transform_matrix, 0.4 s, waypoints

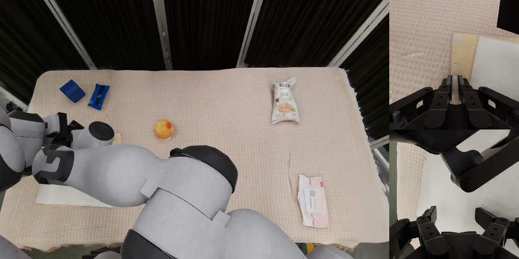R 331 413 30, -20 60 -78, 25 -74 -63, 59. L 466 366 23, 16 -58 -80, -97 -26 -1, 9. Camera 162 -36 873, 37 0 -93, -1 -100 0
right matrix: 0.947 0.255 -0.198 0.331 0.323 -0.735 0.596 0.413 0.007 -0.628 -0.778 0.030; gripper: 0.059
left matrix: 0.198 -0.967 0.161 0.466 -0.773 -0.255 -0.581 0.366 0.603 -0.009 -0.798 0.023; gripper: 0.009

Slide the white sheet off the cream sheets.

right matrix: 0.946 0.254 -0.200 0.327 0.323 -0.736 0.595 0.392 0.004 -0.628 -0.778 0.033; gripper: 0.060
left matrix: 0.191 -0.970 0.149 0.464 -0.774 -0.243 -0.584 0.364 0.603 -0.004 -0.798 0.021; gripper: 0.000
